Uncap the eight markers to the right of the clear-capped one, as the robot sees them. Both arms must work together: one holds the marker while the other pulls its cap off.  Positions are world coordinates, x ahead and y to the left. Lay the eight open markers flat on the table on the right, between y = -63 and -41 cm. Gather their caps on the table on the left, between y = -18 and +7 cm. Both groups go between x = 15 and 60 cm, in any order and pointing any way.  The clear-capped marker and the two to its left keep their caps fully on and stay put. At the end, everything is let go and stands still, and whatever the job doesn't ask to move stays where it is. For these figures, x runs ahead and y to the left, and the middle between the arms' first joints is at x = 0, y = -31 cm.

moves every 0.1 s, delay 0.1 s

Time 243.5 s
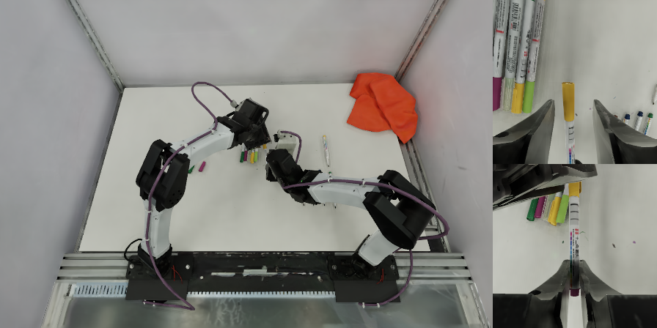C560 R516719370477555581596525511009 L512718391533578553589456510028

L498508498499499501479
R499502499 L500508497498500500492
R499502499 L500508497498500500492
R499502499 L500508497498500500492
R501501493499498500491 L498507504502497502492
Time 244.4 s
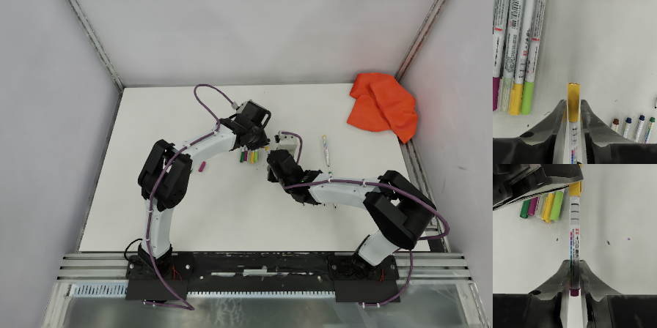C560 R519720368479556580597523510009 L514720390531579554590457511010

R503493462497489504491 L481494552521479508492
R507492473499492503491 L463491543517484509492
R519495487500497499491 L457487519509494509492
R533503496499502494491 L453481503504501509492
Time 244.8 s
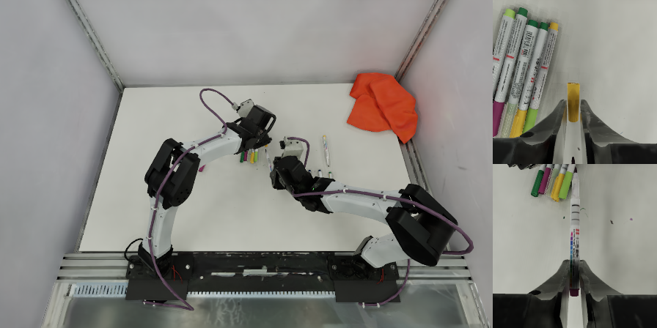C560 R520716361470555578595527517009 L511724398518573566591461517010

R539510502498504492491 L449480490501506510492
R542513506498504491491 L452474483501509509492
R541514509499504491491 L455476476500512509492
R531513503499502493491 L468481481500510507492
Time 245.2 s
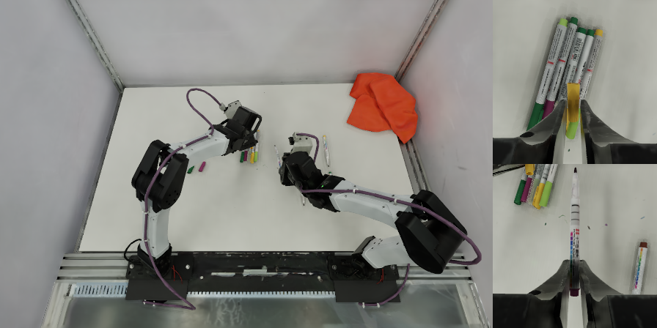C560 R528715364476556579596523513009 L497724395514575565594469516010

R529513504499502493491 L469487479498511508492
R528512506499502493491 L467491477497511508492
R533511511500503493491 L459494469495512510492
R527510508500503494491 L465490477497509508492
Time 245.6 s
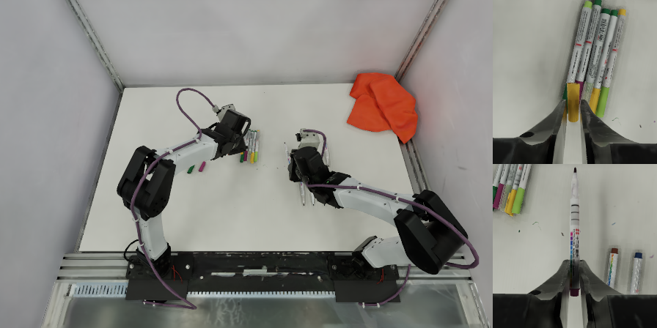C560 R536717368482557580598518510009 L489723389514577562597475508010

R525512509500502494491 L467489477498510508492
R524514510500502494491 L466492475497511508492
R529516514500503494491 L459497467495512509492
R525513510500503495491 L466495476496510508492
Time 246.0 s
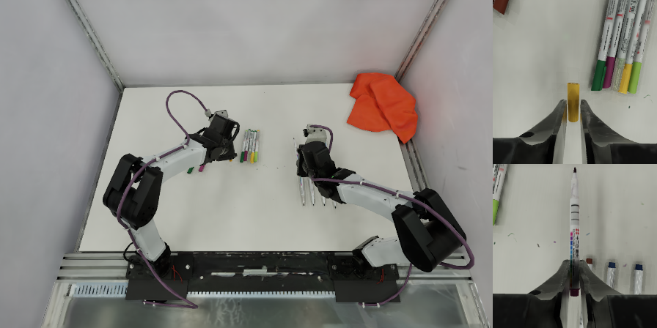C560 R544718373488558581599513506009 L480723382514580558598482501010

R523512510501502495491 L467494475497510508492
R522512511501502495491 L468497473496511508492
R526514515501503495491 L461502466495512509492
R522513511501503496491 L468499474496510508492
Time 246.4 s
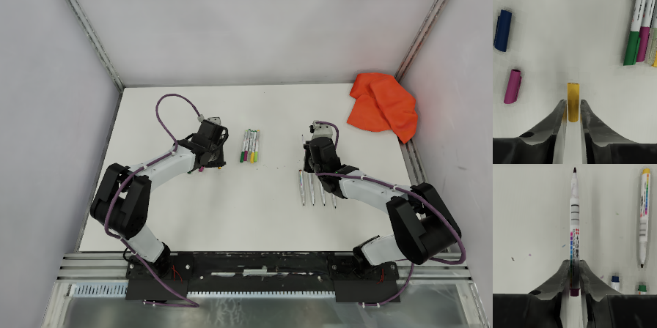C560 R551720377493558581600508503009 L471724375513583554599488495010

R519513510502502496491 L470502476496510508492
R514512510503501496491 L475505478496511507492
R515514510502502496491 L473509476495510507492
R517516508501503496491 L474507478496509507492
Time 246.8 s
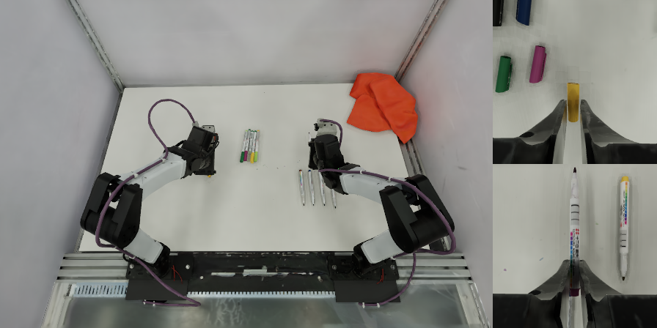C560 R557723382498557582600504500009 L463727368511586550599494488010

R515513506502503497491 L479503483498508506492
R510507503502502498491 L486499488499507504492
R508508501 L489500492499505502492
R507511499 L491501495500503501492
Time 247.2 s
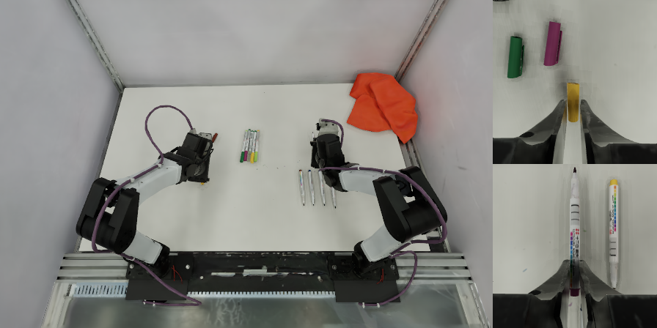C560 R560726384501557582600502498009 L458730364509588547598499483010

R508514498 L491504495
R508516496 L492504495
R508516495 L493503497
R507516495 L493502499
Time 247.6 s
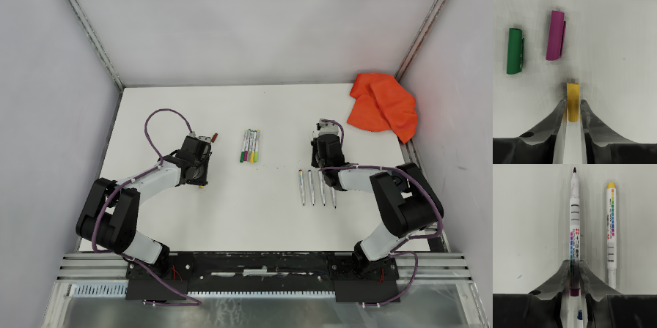C560 R561728386501556583600501497009 L456732362509588546598499482009

R507515495 L493502499
R506512494 L493501498
R505509493 L494501497
R504507492 L494501496
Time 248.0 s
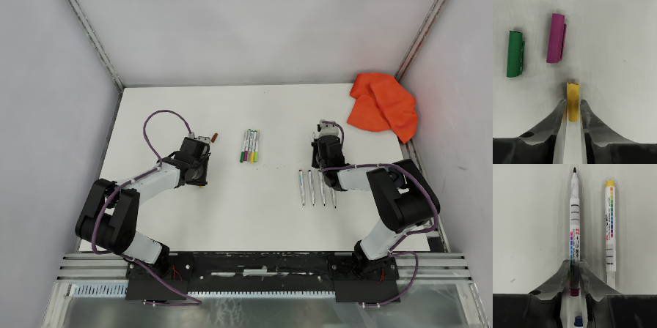C560 R562730387502556583600501497009 L456733363510587548598498482009

R504508492 L494501496
R504507492 L494501496
R503503496 L494501496
R501500499 L494501496
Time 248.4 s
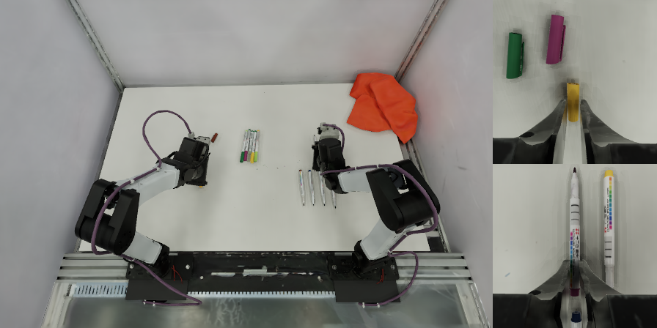C560 R562732385502557582600501497009 L456733363512587548598498481009

L495502495
L496502495
L497501496
L497501496
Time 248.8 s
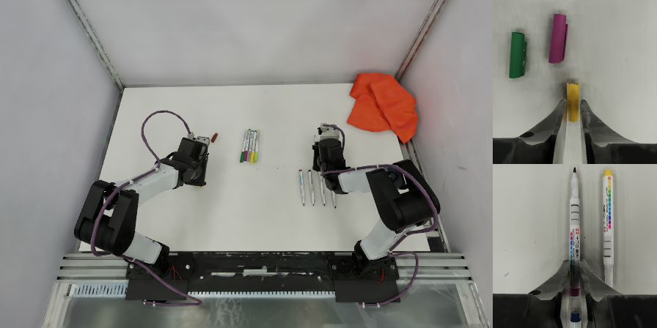C560 R563733385502557582600501497009 L455733363512587548598498480009

L498501497
R500500500500500500514 L498501497498500502514
R500499500500500500513 L498501497498500501514
R500499500500500500512 L498501498499500501512
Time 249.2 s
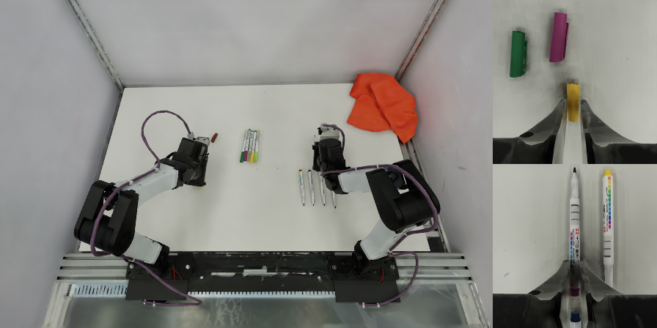C560 R563733385502557582600501497015 L455733362511587547598499480016

L502499503
L504497507503500499500
L504497507503500498500
L504497507503500498500
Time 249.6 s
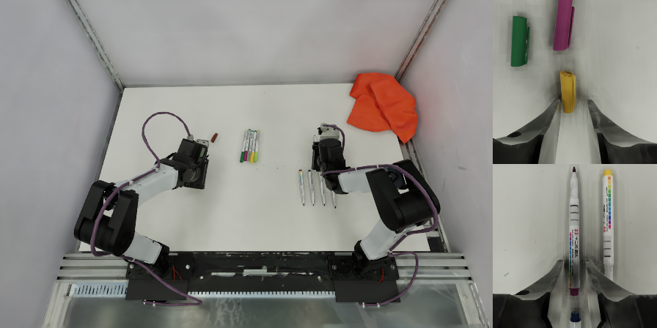C560 R563733385502557582600501497021 L454734360509589545598500480022

R500484500 L504482507503500498500
R500469500 L504467506503500498500
R500460500 L504458505
R499455505 L504451506503500498500
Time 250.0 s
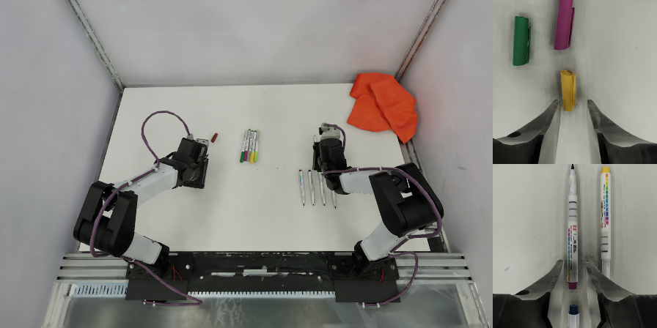C560 R563731383502558582600500497021 L454733360509589545598500480022

R498469506 L503465503
R499486503 L501482498
R500497500 L500493496
R500497501 L500494498
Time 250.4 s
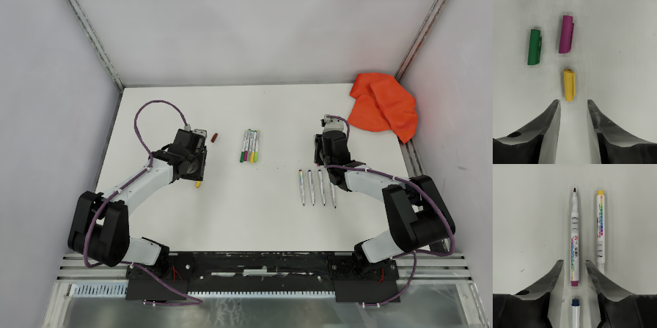C560 R563721384502556583600501497021 L454722363510587548598500480022

R499494504 L501493500
R499493506 L502492502
R498492506 L503492503
R498493506 L503493503
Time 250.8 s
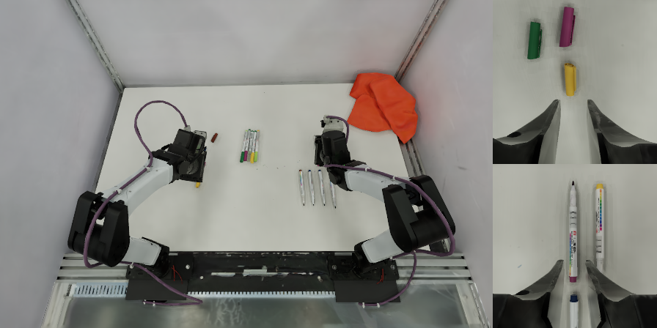C560 R563721384502557582600500497021 L454722362509588546598500480022

R499497503 L502496502
L501498500
hold
hold
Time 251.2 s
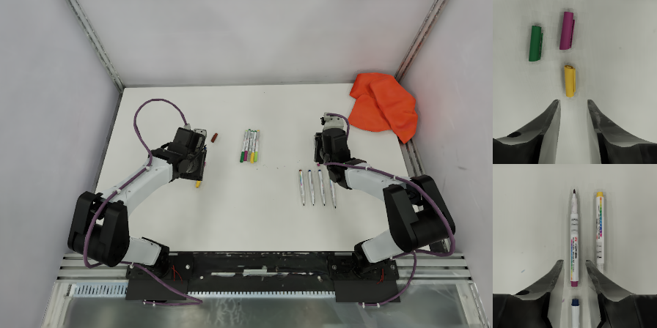C560 R563720385502556583600501497021 L454721362510588547598500480022

hold
hold
hold
hold
R487501507498500500500 L511499500502501498512
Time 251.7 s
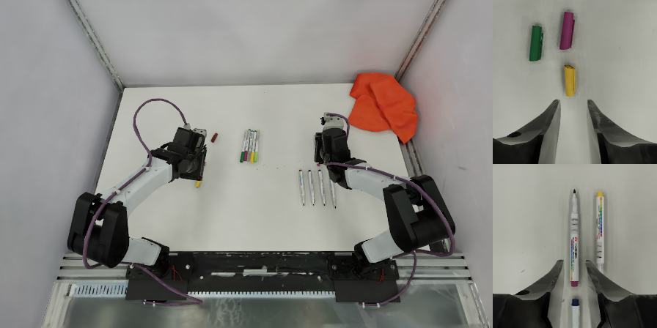C560 R563720385502556583600501497021 L454721362510588547598500480022

R474501514496501500500 L522498499505501495512
R466502520494502500500 L529498499507502493509
R462505520492503500500 L535498499509502492500
R465508517491505499500 L535502497509501491500
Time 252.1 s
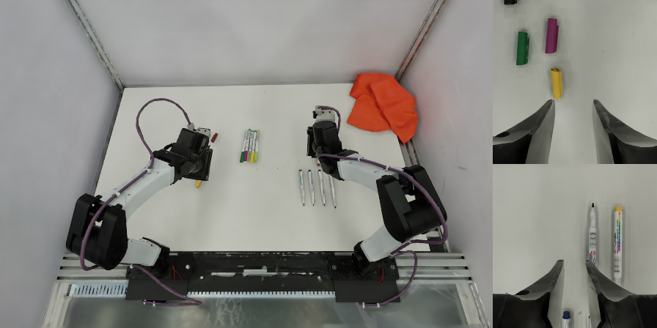C560 R557718390500558582600501499021 L459719362513586550598498478034

R470509515491507499500 L532506495508501492500
R469510514490507498500 L531507496508500492500
R468511513490507498500 L531505499509500492500
R470511513490507498500 L530504500509499493500
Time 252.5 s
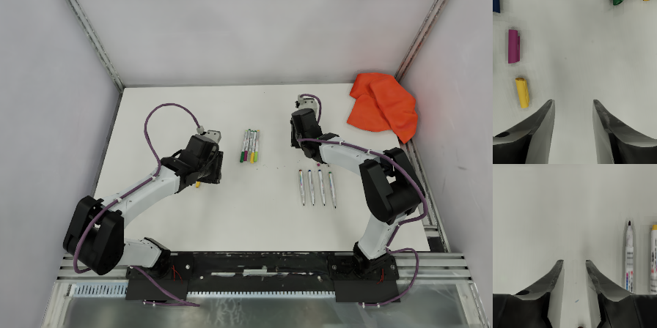C560 R542718399500563577600503498021 L470718361524580556596490473034

R469513512490506498500 L531503500510499492500
R470514511489506497500 L531504500510499492500
R471514511490506497500 L530505500510499493500
R470515510489506497500 L530505501510499493500
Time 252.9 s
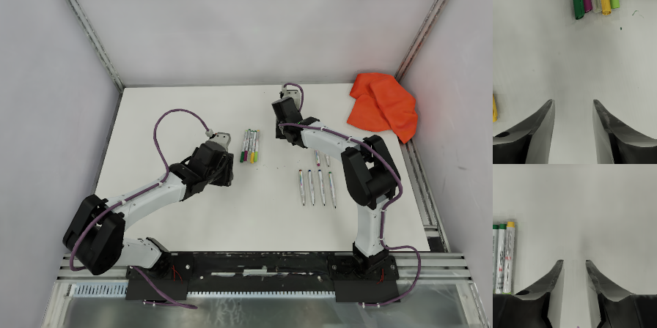C560 R530719407500569573600504496021 L481717360532572561594484470034

R471516508489506496500 L530507501509499493500
R474516508490506496500 L527510501508499493500
R484516501491506495500 L519512500506498496500
R490519497491505495500 L515512501505498496500
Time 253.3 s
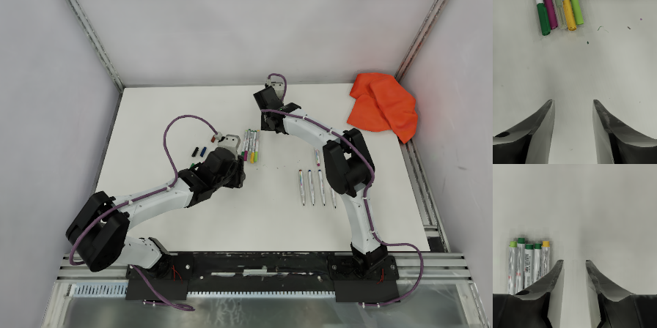C560 R520720413501573569600505494021 L490716359538565566592480466034

R493519496492505495500 L513512501505498497500
R492517499494505496500 L512514500504498497500
R492517498495504496500 L510515498504499498500
R494516496495503496500 L508514498503499499500
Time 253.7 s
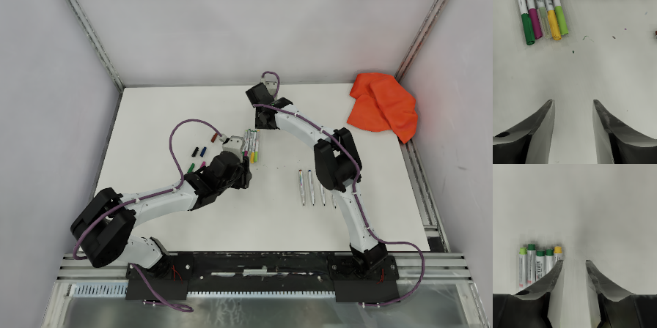C560 R515723416503577564600504491021 L495716360542559569591477465034

R495514496496503496500 L506513498503499499500
R495512497496503496500 L505513499
R495512497496503496500 L505515498502498500500
R494512497496503496500 L504516497502499500500
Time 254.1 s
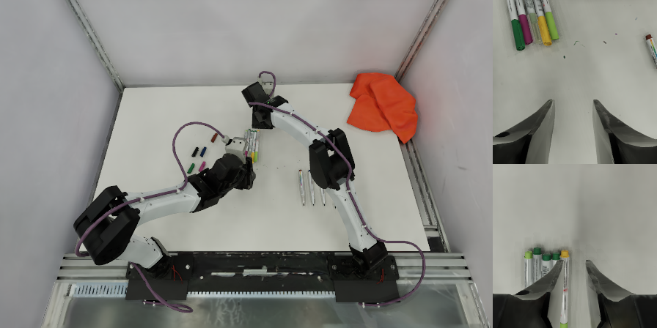C560 R512725417503578562599503491021 L498716360544556571590476464034

R496513495496503496500 L503515497
R499512493497503496500 L500515497
R501511492497502496500 L498514498
R502509492498502496500 L498515497
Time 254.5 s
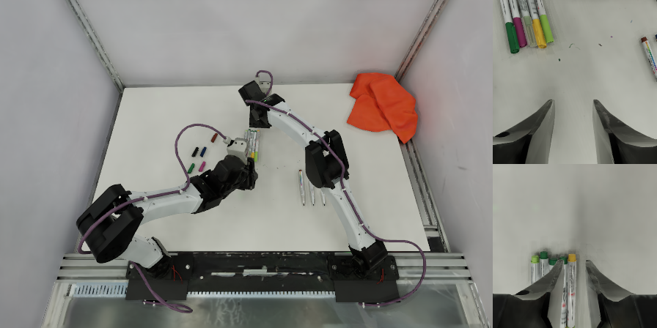C560 R511726418504580560599503490021 L500716360545554572589475463034

R502508493499502496500 L497516496
R501508494499502496500 L497516496499498502500
R501508494499502497500 L497515496
R502508495499501497500 L498507499
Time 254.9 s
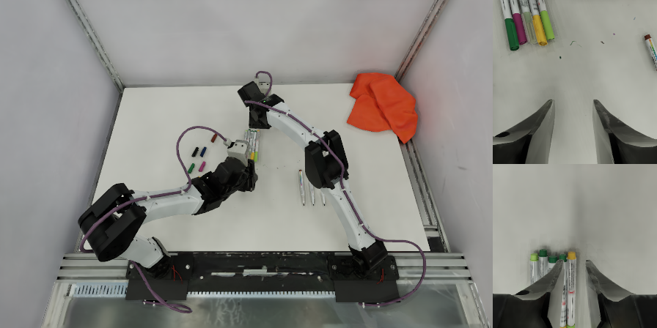C560 R510726417505580560599502489021 L500719359544555572590476464034

R503507498
R505506499 L500498501
R504506499
R503506499
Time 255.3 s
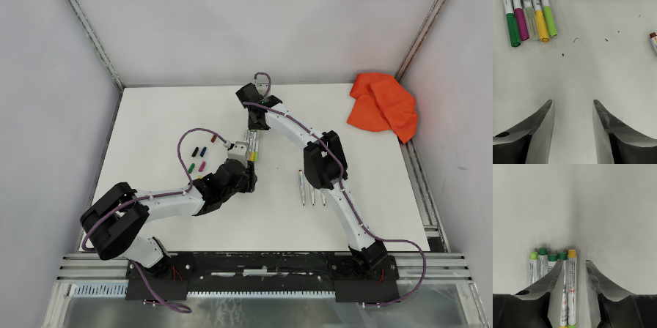C560 R510727416507580560599500489021 L499720359543554572590476465034

R502503500
hold
hold
hold
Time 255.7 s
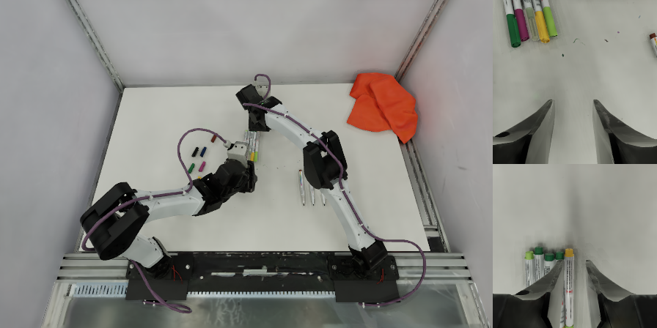C560 R511728416508580559599499488021 L499720359543554572590476465034

R500498501
hold
R499498501
R499498501
R499498501
R499498501
R499498501
R499498501
R499498501
R499498501
R499504497
R499509494
R500509493
R499500494
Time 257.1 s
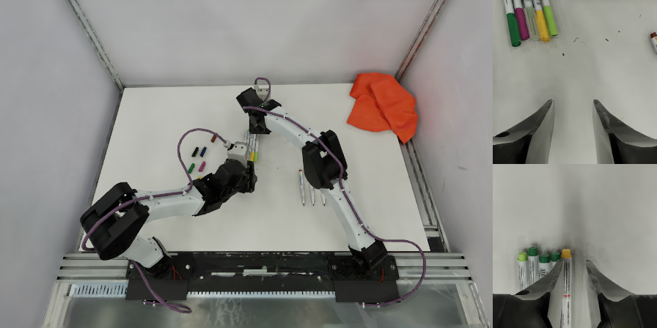C560 R511732415508581559599499488021 L499720359542555572591476465034

R500502492
R501503490
R503503488
R505505486
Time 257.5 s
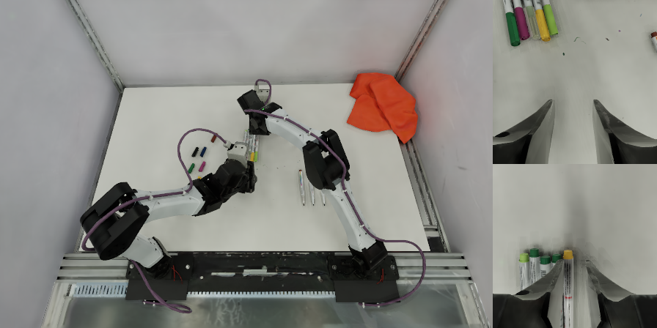C560 R511732415506579561599501489021 L499720359542555572591476465034

R507505484497501498500
R505498488
R505500486
R505500487
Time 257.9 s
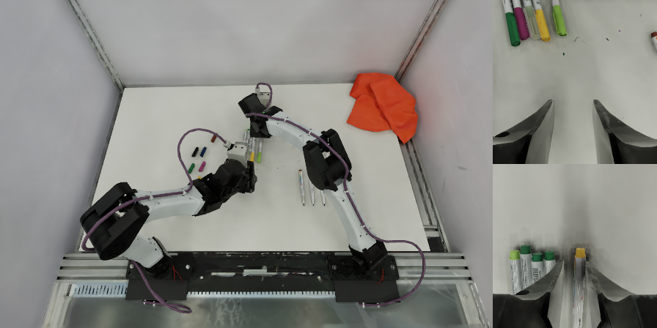C560 R512734414506579561599501489021 L499720359542555572591476465034

R505500488497501499500
R504500488496501498500
R504500488496501498500
R504500488496501498500
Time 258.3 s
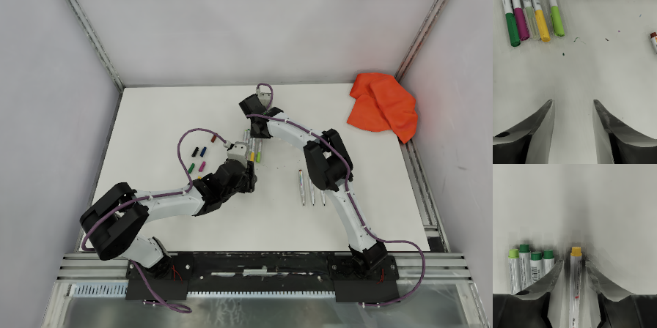C560 R512734413506578562599502488021 L499720359542555572591476465034

R504500488496501498500
R504500488496500498500
R503500490497500498500
R502500493
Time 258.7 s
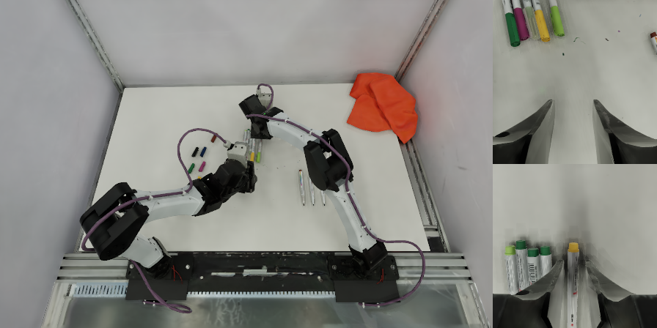C560 R513734412507579561599500487021 L499720359542555572591476465034

R500500496
R500500497
R500500498
hold
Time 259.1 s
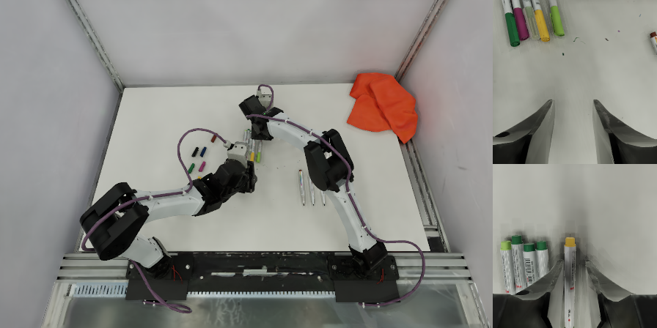C560 R513734411508580560599500487021 L499720359543555572590476465034

hold
hold
hold
R499499500500499500478
R499499500500499500478
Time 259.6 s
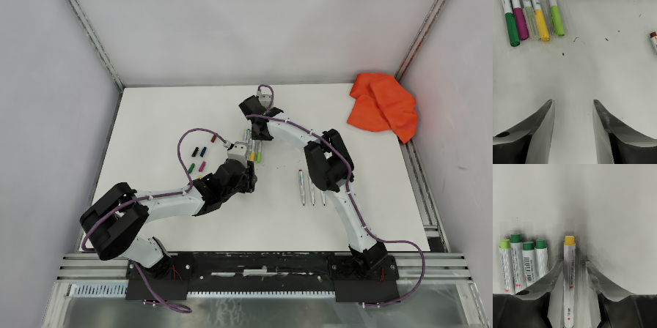C560 R513734410508580559599499487017 L499720359543555572590476465034

R499500501500499500487
R500499502500500501491
R500499502500500501491
R500499501500500501491
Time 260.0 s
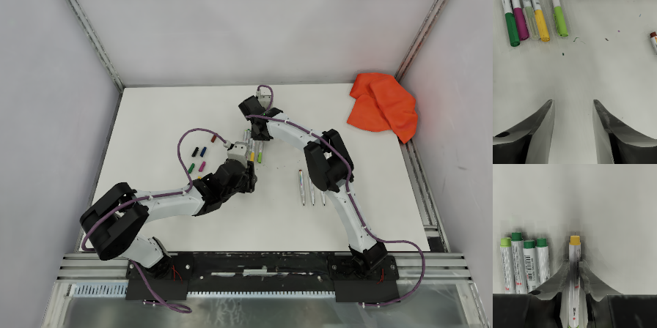C560 R513734410508580559599499487009 L499720359543555572590476465034

R500478501
R500457501
R500450493502503506491
R498444489506506513491
R498452482509510521491
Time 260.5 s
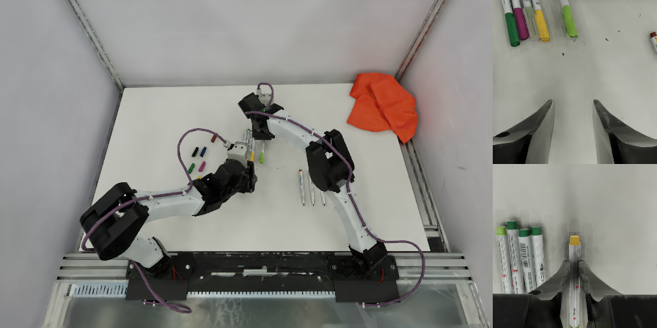C560 R515730407510582556599497487009 L499720359543555572590476465034

R496462478511513526491
R489474492511511523491
R484481498512511524491
R480484503512511524491
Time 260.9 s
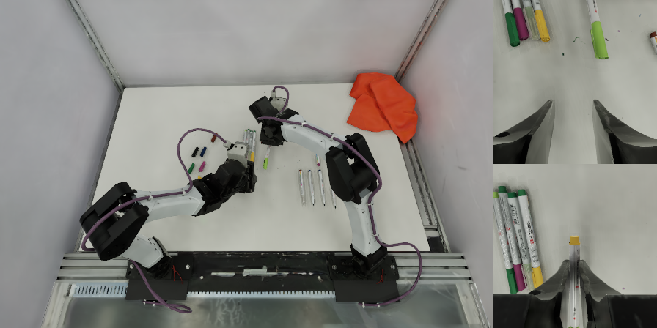C560 R519722396504582557597510478009 L499720359543555572590476465034

R484488497511511523491
R483481503511509520491
R482477509512508519491
R482478510512507518491
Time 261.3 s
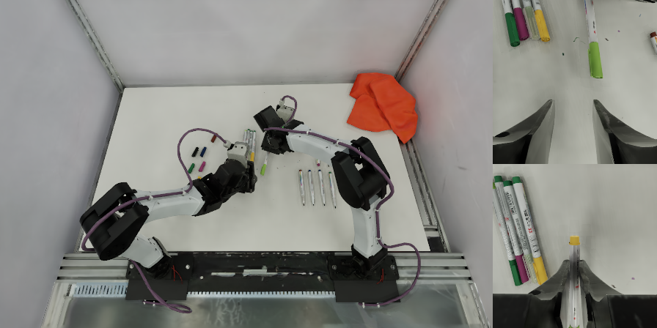C560 R518724391500581559593522471009 L499720359543555572590476465034

R485483507510507517491
R486485505509506516491
R485484506510506516491
R486483506510506516491
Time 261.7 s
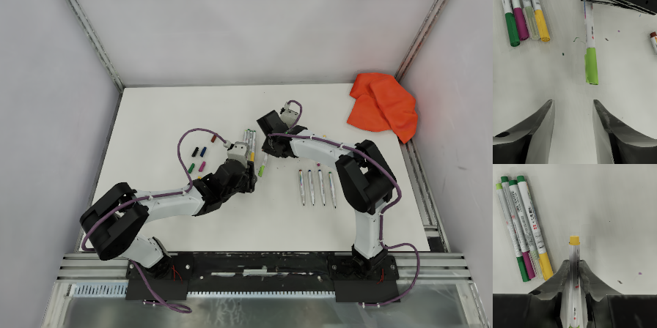C560 R518725389496579562589530467009 L499720359543555572590476465034

R485482508510505515491
R485480512509504513491
R484480514508503511491
R486481514508502509491
